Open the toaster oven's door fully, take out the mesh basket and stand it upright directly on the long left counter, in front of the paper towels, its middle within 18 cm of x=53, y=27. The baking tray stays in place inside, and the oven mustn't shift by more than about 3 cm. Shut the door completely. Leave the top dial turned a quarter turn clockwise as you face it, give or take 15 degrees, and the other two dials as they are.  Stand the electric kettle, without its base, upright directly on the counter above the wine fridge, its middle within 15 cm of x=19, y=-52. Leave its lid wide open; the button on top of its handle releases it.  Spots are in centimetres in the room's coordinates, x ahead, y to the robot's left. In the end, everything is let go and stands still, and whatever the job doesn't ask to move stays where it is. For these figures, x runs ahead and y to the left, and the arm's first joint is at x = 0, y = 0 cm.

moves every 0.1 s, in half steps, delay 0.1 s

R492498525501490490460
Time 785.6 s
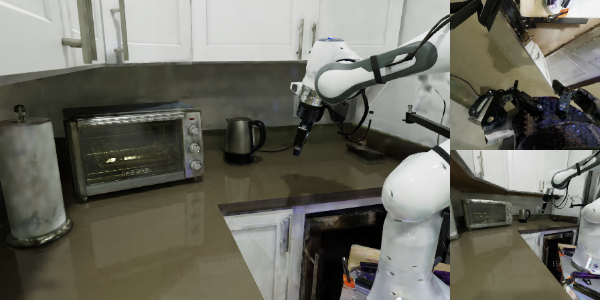C515 R559577501487596526460519410083e645502392

R482498550502478478460
R475496577503468468461
R468494593505464461469
R465494604502464458478
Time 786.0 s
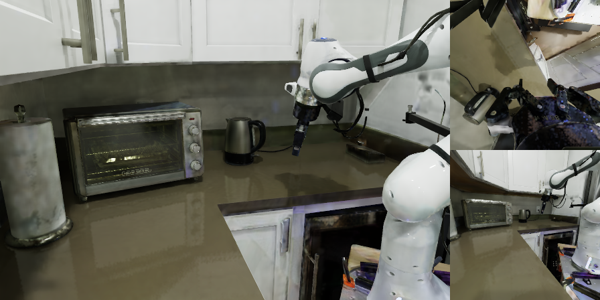C515 R557577505492596527471524407059e640499397

R466494608502464456486
R468492607502462456495
R470490607502462454500
R471488605502462456500
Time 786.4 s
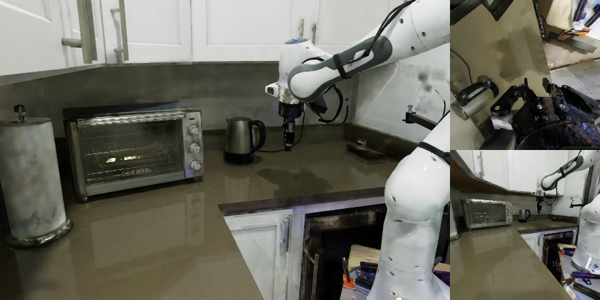C515 R552577518505596529493529405041e627492409

R471488603502462456500
R471488603504464455500
R471488603504464455500
R469486603504464455500
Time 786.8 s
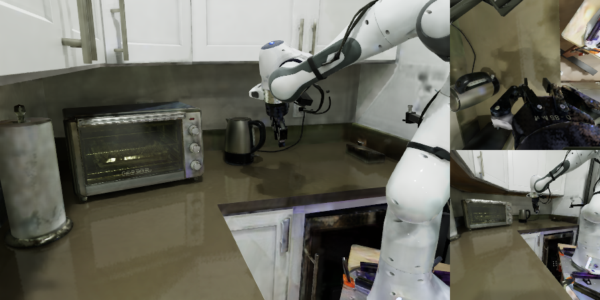C515 R548576531518593533517531406041e613489419

R469486603504464455500
R469486603504464455500
R469486603504464455500
R469486603502464456500
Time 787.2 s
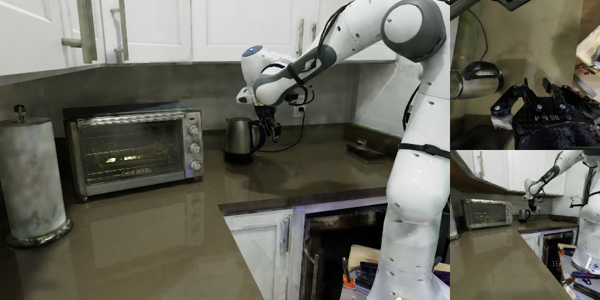C515 R544576544529587540539527412041e601489428

R469484601504464455500
R469484601504464455500
R469484601504464455500
R468484595504466459500
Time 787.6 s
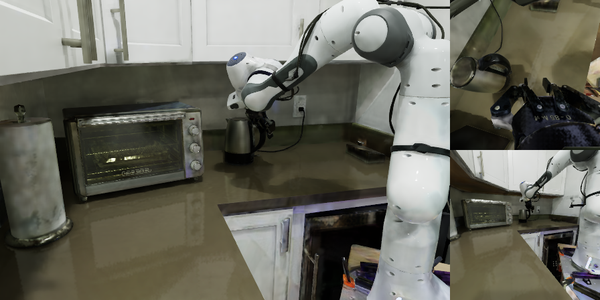C515 R540575557538579548560519422041e590492435

R472484587505470463500
R475486577503474470500
R481486558502482478500
R484486550502484482500
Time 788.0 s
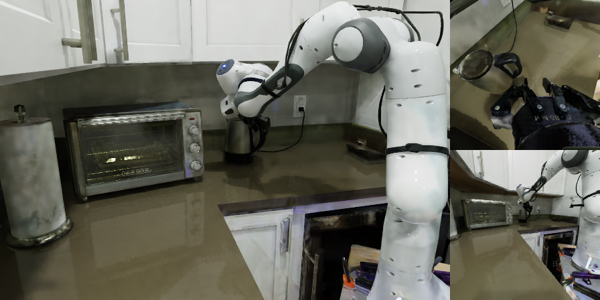C515 R537574567543572555572509432041e582495440

R486486545503486484500
R488486541503486486500
R487488539503488488500
R487490537503488490500
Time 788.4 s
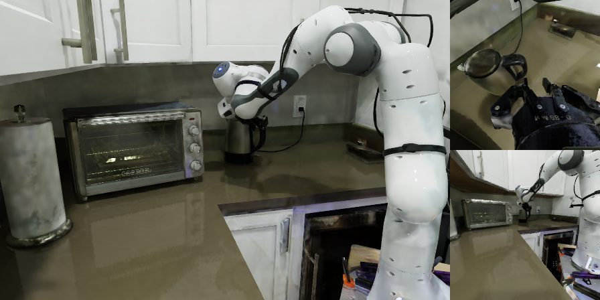C515 R535574571545569557577504436041e579497442

R487492537503488490500
R489492537503488490500
R489492535503490490500
R491492529503492494500
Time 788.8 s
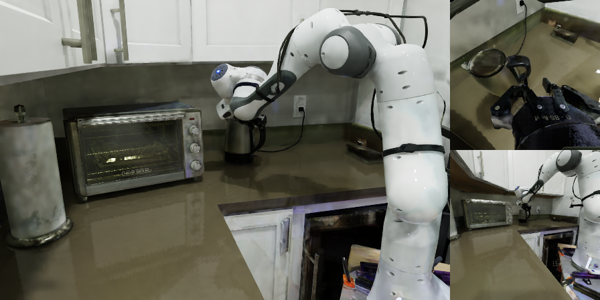C515 R534574574545566560579500439041e577498443

R492492525504494496500
R494492521502496498500
R496492518
R497492516
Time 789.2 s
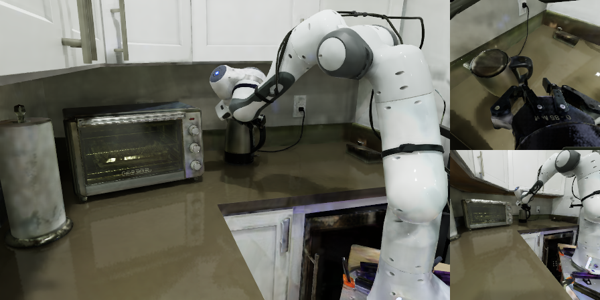C515 R534573576546565560580499440041e576499444

R497492514
R497494512
R497498510
R499500506
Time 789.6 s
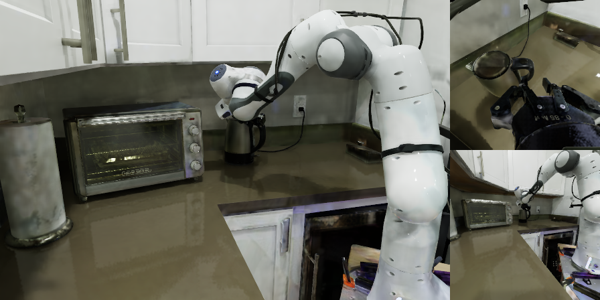C515 R534572577545565561581499441041e576499445

hold
hold
hold
hold
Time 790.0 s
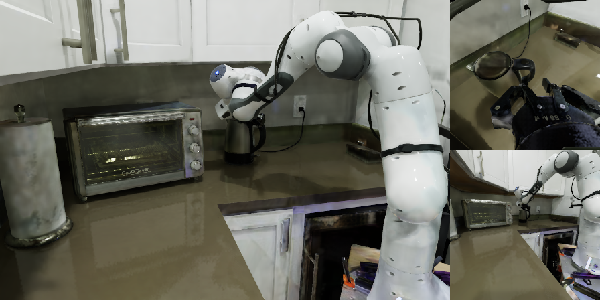C515 R533573578545565561581499441041e575500445

hold
R511510509
R522522520500498500500
R531534529
R537544533
R537548533
R533550531
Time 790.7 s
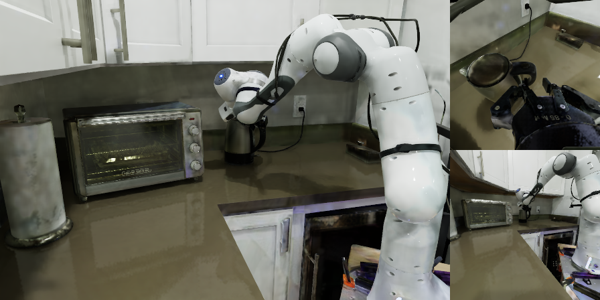C515 R537576583545564562581499442041e575501447

R529546528
R524542526
R520534522
R516526519
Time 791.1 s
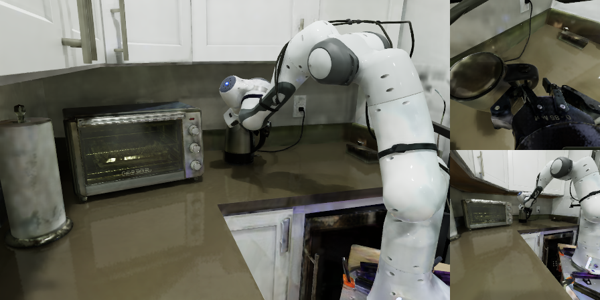C515 R542583588545565562582499442041e574503451

R509516515
R501510512
R499504508
R496502504
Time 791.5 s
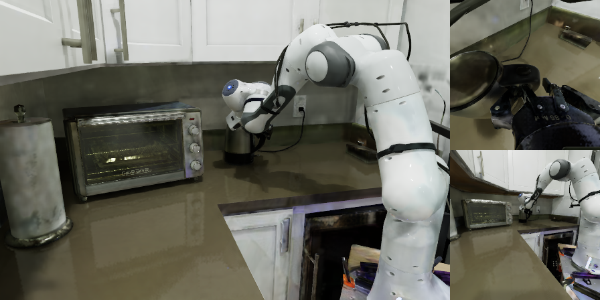C515 R543586590545565562582499442041e573504453

R498500502502500500460
R498500502502500500460
R500500500502500500462
R500500500500500500470
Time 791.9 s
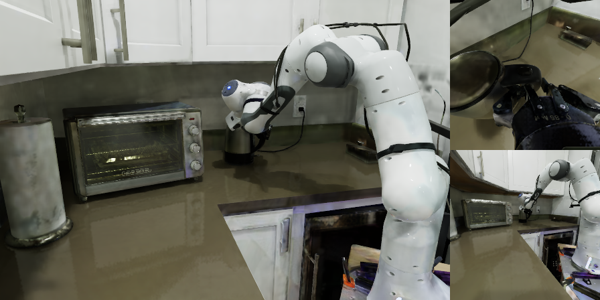C515 R543586590544565562582499443026e573504453

R502500500500502500479
R500500498500502502480
R500500498500502502480
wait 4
R500492498
R500484498
R498466498
R498448498
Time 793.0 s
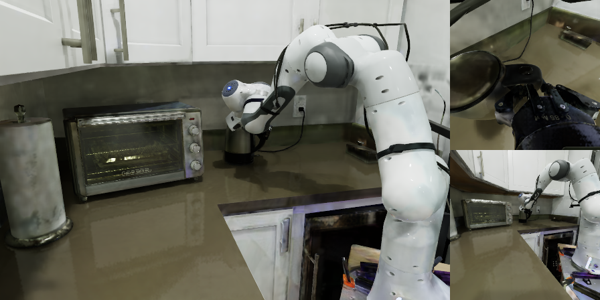C515 R543586591544565562582499443021e573504453

R498424498
R498402498
R498408496
R499424494
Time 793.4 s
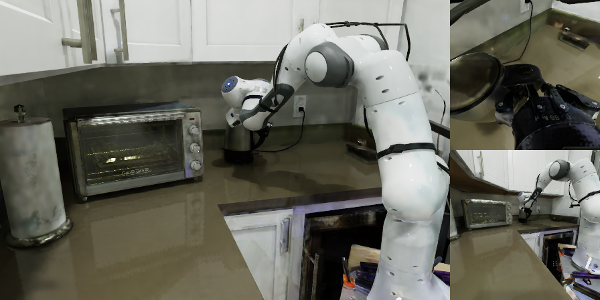C515 R543582591545565561581499442021e573504453

R499442490
R499456490
R499462490
R499462490
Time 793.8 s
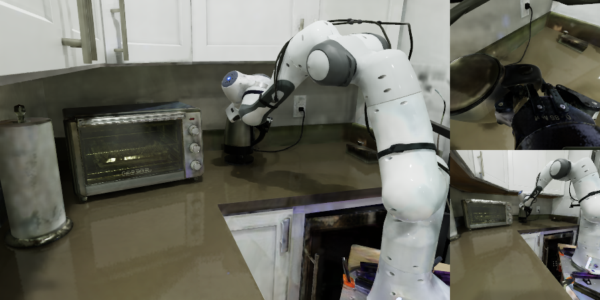C515 R543578592545565562581499442021e574503452

R497464490
R497472492
R499484494
hold
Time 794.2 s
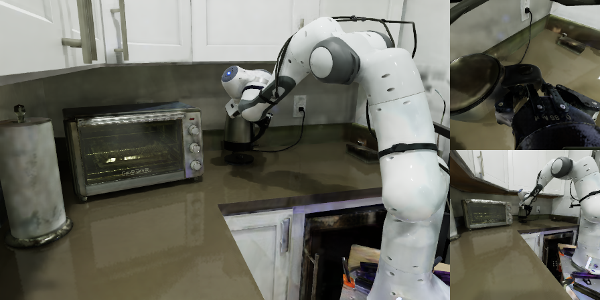C515 R543573591545565562582499442021e575502451

R502508500
R502512500
R500512500
R500510502
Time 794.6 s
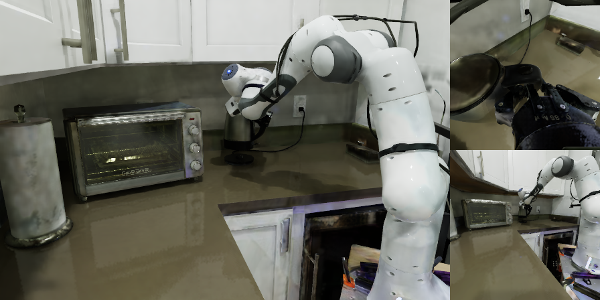C515 R543572590545565562582499442021e576502450

R500506502
R498504504
R498502504
R498502504
